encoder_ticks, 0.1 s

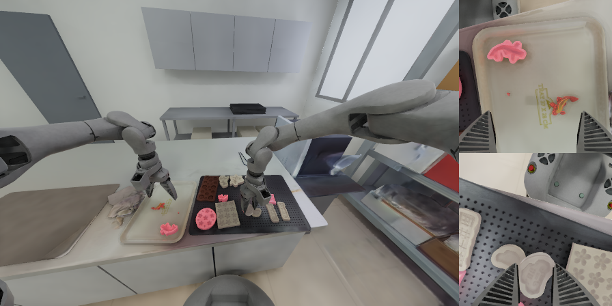R joints 56 -25 -129 -94 -23 43 43, 451 -84 61, 1 0 -100, -41 91 0, 47. L joints -34 67 91 -87 25 -73 -67, 469 346 116, 0 0 -100, 9 100 0, 119. Base. Camera 53 27 644, 84 -1 -54, 1 -100 3
2681,1762,579,981,1789,2540,2533,47,1665,2809,3079,1053,2328,1217,1286,119,0,0,2048

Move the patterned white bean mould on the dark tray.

2649,1822,592,1103,1794,2588,2511,42,1665,2809,3079,1053,2328,1217,1286,119,0,0,2048
